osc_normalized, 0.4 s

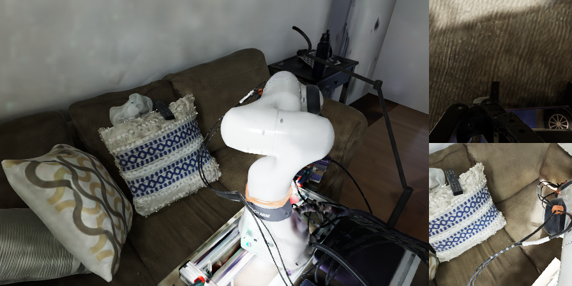R 629 249 163, -8 23 -97, 99 13 -5, 67. Camera -522 -296 1158, 60 56 -57, 69 -73 0

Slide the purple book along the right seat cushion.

[-0.050, -0.248, 0.024, -0.047, -0.026, 0.224, -0.39]
